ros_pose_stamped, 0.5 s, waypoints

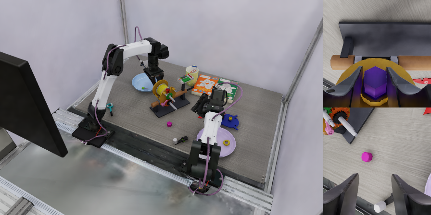R 217 -179 177, 64 55 -54, 22 -80 -55, 39. L 360 119 132, 0 0 -100, 87 -49 0, 24. Camera -623 -412 1006, 65 33 -69, 45 -89 0
right_pose: {position: {x: 0.2174, y: -0.1792, z: 0.1771}, orientation: {x: -0.877, y: 0.003, z: -0.365, w: 0.313}}
right_gripper: {position: 0.0392}
left_pose: {position: {x: 0.3601, y: 0.1192, z: 0.1315}, orientation: {x: -0.864, y: -0.504, z: 0.001, w: 0.002}}
left_gripper: {position: 0.0239}

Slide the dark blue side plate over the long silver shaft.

right_pose: {position: {x: 0.2515, y: -0.2475, z: 0.1714}, orientation: {x: -0.917, y: 0.270, z: -0.157, w: 0.250}}
right_gripper: {position: 0.0393}
left_pose: {position: {x: 0.3599, y: 0.1190, z: 0.1314}, orientation: {x: -0.864, y: -0.504, z: 0.001, w: 0.003}}
left_gripper: {position: 0.0000}
